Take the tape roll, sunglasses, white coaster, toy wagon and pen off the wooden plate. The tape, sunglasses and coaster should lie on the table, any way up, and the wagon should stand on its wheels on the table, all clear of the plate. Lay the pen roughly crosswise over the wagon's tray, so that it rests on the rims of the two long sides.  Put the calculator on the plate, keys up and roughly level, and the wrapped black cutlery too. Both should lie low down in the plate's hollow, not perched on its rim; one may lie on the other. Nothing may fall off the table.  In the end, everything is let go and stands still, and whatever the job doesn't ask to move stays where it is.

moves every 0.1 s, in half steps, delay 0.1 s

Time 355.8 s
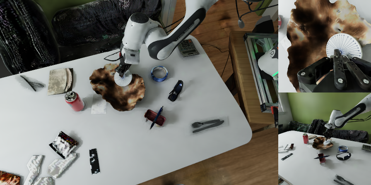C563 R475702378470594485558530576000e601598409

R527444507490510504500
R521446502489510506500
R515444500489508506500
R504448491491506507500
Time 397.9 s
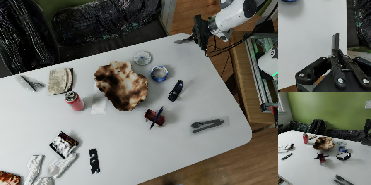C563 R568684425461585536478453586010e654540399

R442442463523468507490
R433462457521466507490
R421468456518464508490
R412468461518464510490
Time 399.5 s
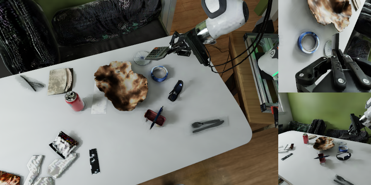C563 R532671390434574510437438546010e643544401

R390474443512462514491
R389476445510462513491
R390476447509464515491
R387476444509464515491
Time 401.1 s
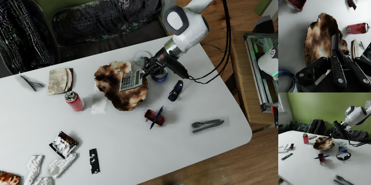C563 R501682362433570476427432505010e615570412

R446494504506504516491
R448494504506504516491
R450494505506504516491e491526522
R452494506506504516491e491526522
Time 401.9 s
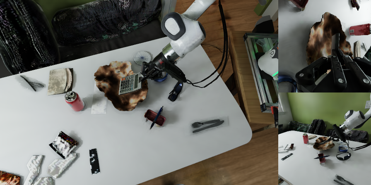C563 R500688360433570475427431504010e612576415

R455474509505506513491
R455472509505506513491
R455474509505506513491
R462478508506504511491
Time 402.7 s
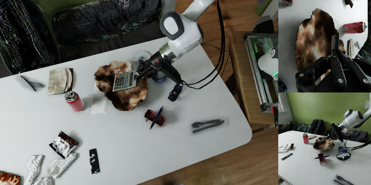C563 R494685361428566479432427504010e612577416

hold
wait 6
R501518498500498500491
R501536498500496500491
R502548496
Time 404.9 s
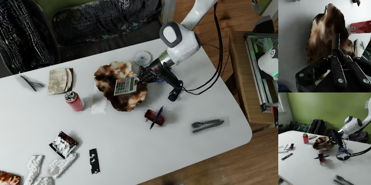C563 R494697361427565478433426504010e609587423

R522550494
R524550495
R524548495500496496518e497530518
R524544495500498496518e498528516
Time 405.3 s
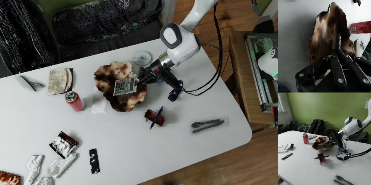C563 R494698361427565478433426503011e609589423

R522540494500498496517
R518528494499498497509
R513514495
R509506495
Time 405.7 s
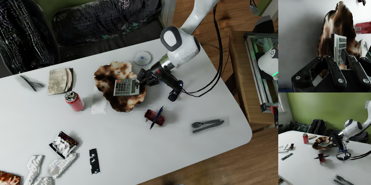C563 R496703361428566478432427503029e608592425

R508504497
R507502499
R507502499
R504502500
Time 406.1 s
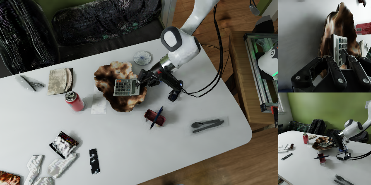C563 R497703360428566477432427503029e608592425

hold
hold
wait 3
R513492501
R526486500
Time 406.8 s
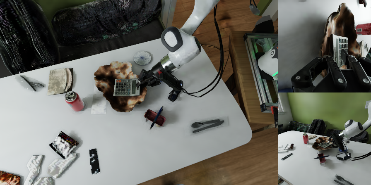C563 R497704360428566477432427502029e609592426

R539460499
R547436502
R561414500500508496500
R571398495501514492500
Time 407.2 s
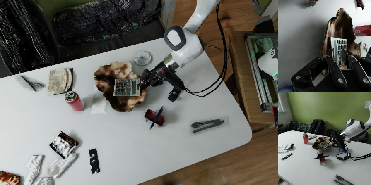C563 R501700359428565475432427504029e611589428

R585422484499526482500
R593450474499536476500
R596476469498544473500
R593492465497548471500
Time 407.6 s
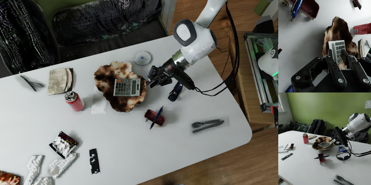C563 R511690354432570479427433514029e616576424

R587500467497548471525
R583502472496550472525
R578500474495550472522
R577498472494550474513
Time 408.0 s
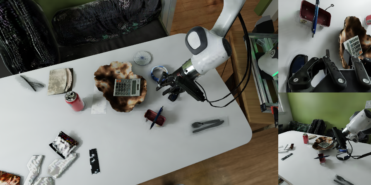C563 R525692346441580491422447534044e618567415

R576496469494548474505e528448429
R576494463493548475500e525454435
R575492460491548475500
R572492457491548475500
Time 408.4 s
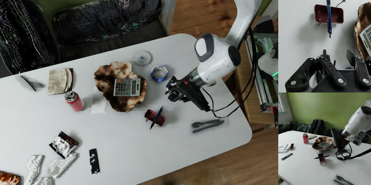C563 R537695340453588499425461554054e620563408

R572492457491548475500
R571494456491548475500
R572496452489548474500
R571498450489548474500
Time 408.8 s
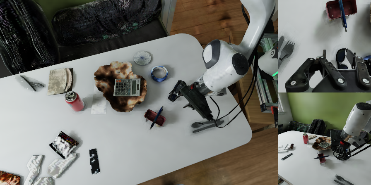C563 R549696333467594504436475572054e620561404

R570498447489548474500
R569500444487548473500
R569504440487548473500
R569506438486548472500e488508482
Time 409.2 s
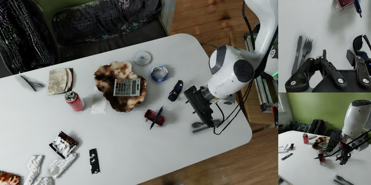C563 R560696327482598506452486586054e620560401

R547506450489534480500e489508485
R542506452488530482500
R536506456490526483500
R536506456490526483500
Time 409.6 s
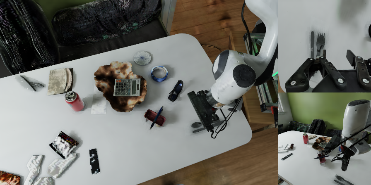C563 R569698321493600504466494594054e619561400

R529504458491522485500
R523504462493516491500
R517504464495510496500
R513504469495506496500
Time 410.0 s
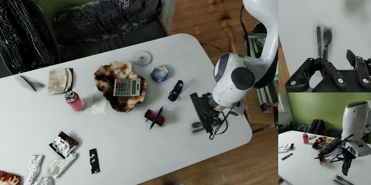C563 R575700318499600502474498597054e618563400

R511504470496504498500
R507506473496504498500
R505506474496504498500
R504508476
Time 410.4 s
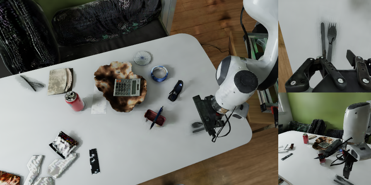C563 R578701316500600502475498597054e617563399

R499506478
R494504482
R489502485
R486502486
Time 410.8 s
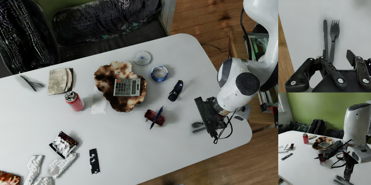C563 R580701315501600502475499597054e616564398

R486500486
R486500486
R485500485
R485498485
R488498488
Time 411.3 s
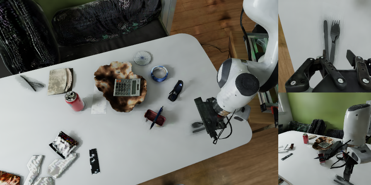C563 R580702314501600502476499597054e616564398

R494498493
R500498496
hold
hold
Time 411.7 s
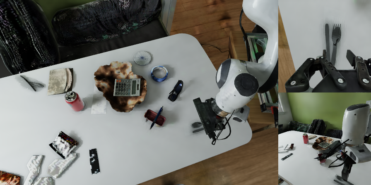C563 R578702313500600500477500597054e616564397

hold
hold
R497522497
R493542491
R494560489
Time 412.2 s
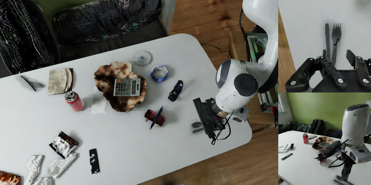C563 R578702313501600500477500597054e615565396

R494566489
R496562490
R494546493
R492538492
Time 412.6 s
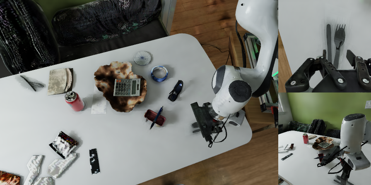C563 R578711312501600501477500597054e612569393

R492530494
R493524495
R495522496
R495522496
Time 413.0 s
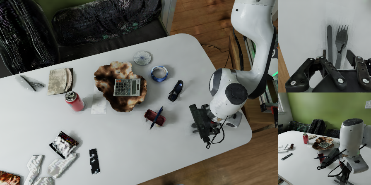C563 R578714312502600500477500597054e610572393

R495518496
R495518496
R495516496
R494514498
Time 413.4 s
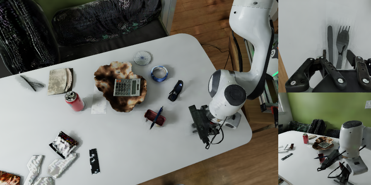C563 R578716312502600500477500597054e609573392

R496514498
R496514498
R497514497
R497514497
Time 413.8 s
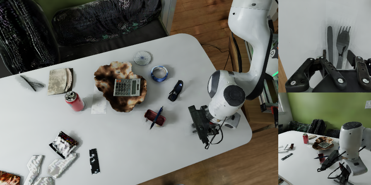C563 R578717312502600500477500597054e608574392

R497512497
R495510496
R495508496
R495506496
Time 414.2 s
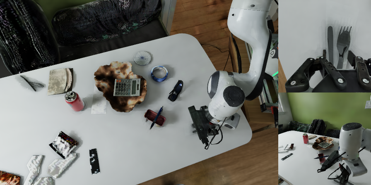C563 R578718312502600500477500597054e608575392

R499506497
R501506498
R502506501
R502506501
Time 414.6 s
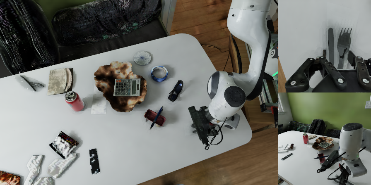C563 R577718311500600500476500597054e608575392

R502506501
R502506501
R502506501
R502506501
R502506501
R502506501
R502506501500500500474
R502506501500500500474
R504506502501500498477
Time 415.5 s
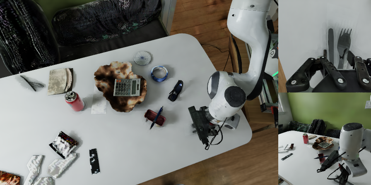C563 R576718311499600500477500597046e608575392

R508504506501500498486e500500504
R510504506501500498490
R510504506501500498490
R510504506501500498490
R510504506
R510504506
R510504506
R510504506
R510504506
R510504506
R510504506
R510504506
R510504506
R510504506
R510504506
R510504506
R510504506
R510504506
R510504506
R510504506
R510504506
R510480506
R510456506
R510422506
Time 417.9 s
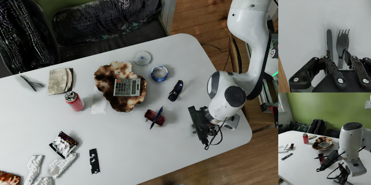C563 R576718311499600500477500597038e608575392

R511392509
R505374524503500497490
R502366538507500499490
R481388555508506501490
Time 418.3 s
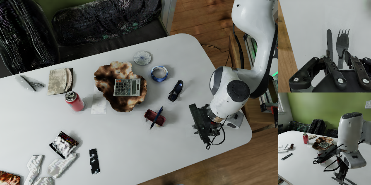C563 R575706307500600495480505598038e611571396

R465414568508512501490
R459438572506514500490
R450460572504518500490
R443472569503520499490
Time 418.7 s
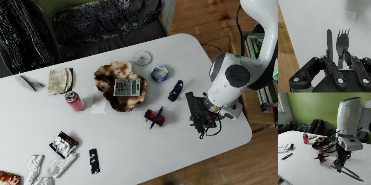C563 R567695313498600495487505599038e617564400

R432478565501522498490
R447482549501516498490
R445484544501518498490e508492501
R442486541499520497490e504496502
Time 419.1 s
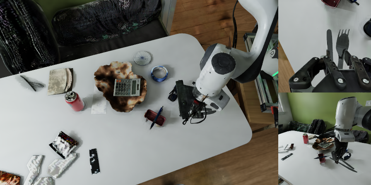C563 R557693321496600494499505600038e617564404

R431488545496522498490
R444488535496518498490
R441490532494518498490
R439490531494520498490
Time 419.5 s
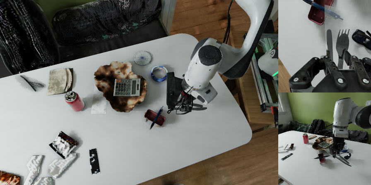C563 R548693328495600494508506599038e617565405

R428490537493524497490
R443492528494520498490
R440492529493522497490
R437492530493524497490
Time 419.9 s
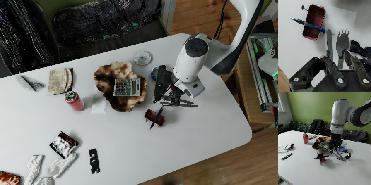C563 R536693334493599492519509598038e615568407

R426490536493526497490
R441490527494520498490
R438490528494522498490
R436490528494524498490
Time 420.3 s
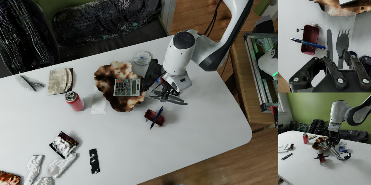C563 R526693340491599490530512595038e613571409

R427490534493526497490
R442490525495520496490
R438490528495522496490
R436490529495524496490
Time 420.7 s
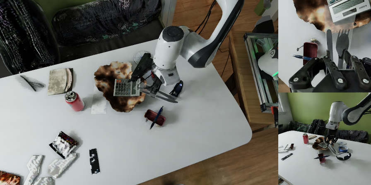C563 R516693345488599488540515590038e611575410

R427488534493526495490
R443488526496520494490
R438488528494522493490
R434490529493524495490
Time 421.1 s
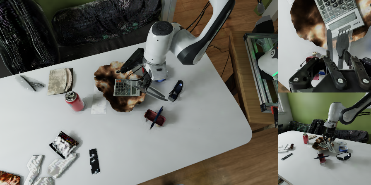C563 R505693351486598487550518585038e608579410

R423488535493526495490
R441488527495520496490e482526481
R436488528493522495490e481532479
R434488529493522495490
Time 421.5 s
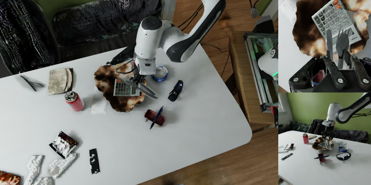C563 R495693356484598487559521578038e605585410

R423486533493526495490
R437486526493520495490
R437490526493520495490
R438494524492520494490
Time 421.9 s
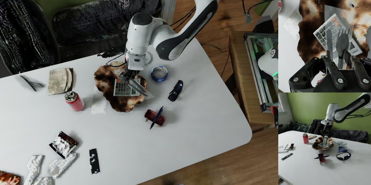C563 R485693362481597487567523571038e603590408

R440494525492520494490
R443494522492518494490
R457492515493514495490
R468498508493510495490
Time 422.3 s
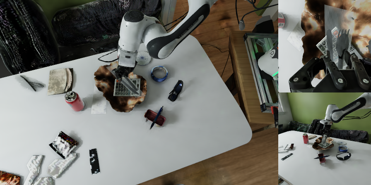C563 R477694366480597487573524564038e600597405

R477502503495506496490
R484504502496504494490
R488504502496502494490
R490502502496502494490
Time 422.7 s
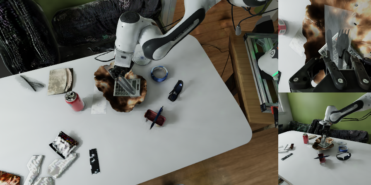C563 R473696367479597487575525562038e598602403

R490500502496500494490
R491500505496500494490
R494496504495500496490
R497492501495498496490
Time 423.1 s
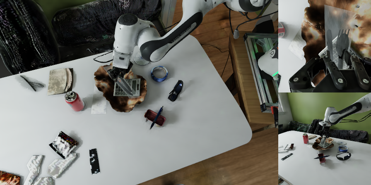C563 R471699368479597487576524560038e597606402

R500486500495496496490
R500484500495496496490
R503482499495496496490
R503482499496496494490
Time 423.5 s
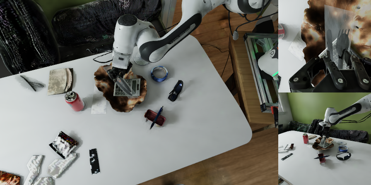C563 R471700368479597487576525560038e597607401

R504484500498498495490
R503488499
R503494497
hold
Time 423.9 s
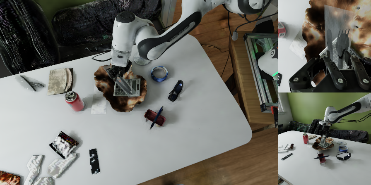C563 R471698368481597485576524560038e597607401

hold
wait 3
R501514503
R501524503
R501530503
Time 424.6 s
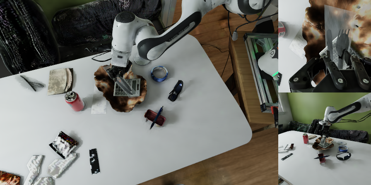C563 R471698368482597485576523560038e597608400

R500534500
R496532498
R493528497
R488526497
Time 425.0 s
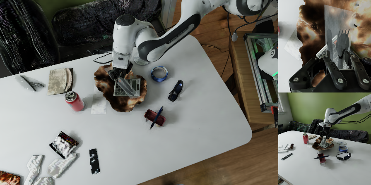C563 R473702369484598486577522560038e597609400

R486524496
R486524498498502506490
R486520498498502506490
R483514499500500506490
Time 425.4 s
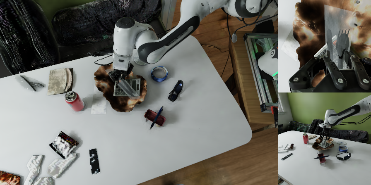C563 R473704368484598486577521560038e597610400

R484510498499500508490
R482506497499500508490
R484506498500500506490
R486506498500500506490
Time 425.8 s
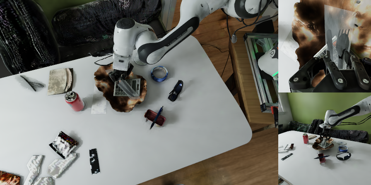C563 R473705368484598485577522560038e597611400

R487506499
R490504498500500504514
R494502500501500503513
R497500501502500501513
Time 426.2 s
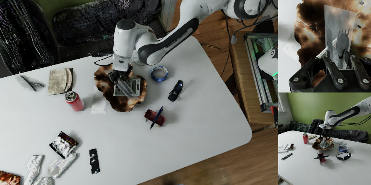C563 R471706368482597485576524560042e596612400

hold
hold
hold
hold
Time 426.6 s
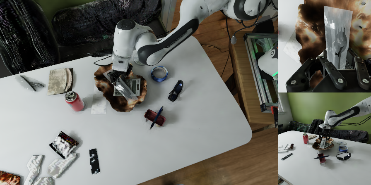C563 R471706368481597485576524560051e596613399

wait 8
R506482502
R510466506
R521434511
R533406514
